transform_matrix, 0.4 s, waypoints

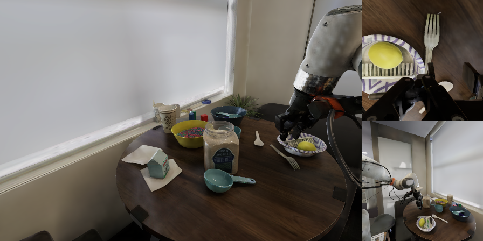R 435 40 101, 22 -13 -97, 57 82 1, 42. Camera 293 622 393, 68 -62 -38, -70 -71 -8
matrix: -0.794 0.566 0.221 0.435 0.550 0.824 -0.135 0.040 -0.259 0.015 -0.966 0.101; gripper: 0.042

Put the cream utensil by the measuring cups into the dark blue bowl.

matrix: -0.748 0.626 0.220 0.397 0.600 0.780 -0.178 0.048 -0.283 -0.001 -0.959 0.100
